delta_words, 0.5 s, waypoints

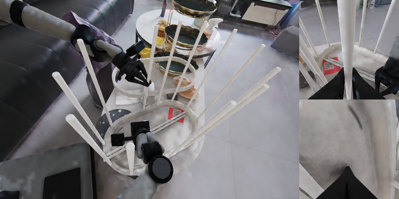R 4 548 211, -22 83 51, -15 -54 83, 0. L 30 346 312, 80 36 -47, -51 0 -86, 11. Camera 565, 9 82 57, 99 -11 0

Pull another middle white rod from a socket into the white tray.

R left 1 down 5 near 3 tipnear 1 L right 1 up 12 near 3 tipaway 1 tipright 1 close 4
